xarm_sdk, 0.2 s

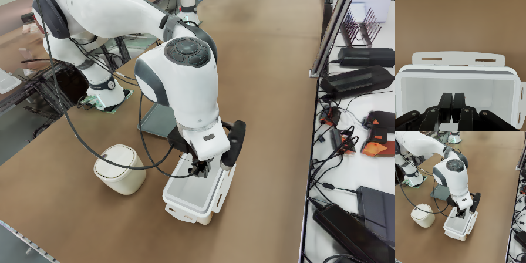R 701 -297 150, -1 0 -100, 3 -100 0, 0. Camera 843 -535 645, -34 56 -76, 91 41 -11
arm.set_servo_cartesian([701.0, -297.0, 149.9, 180.0, 0.6, 2.0])
arm.set_gripper_position(4)

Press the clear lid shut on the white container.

arm.set_servo_cartesian([701.0, -297.1, 160.2, 180.0, 0.6, 1.9])
arm.set_gripper_position(1)
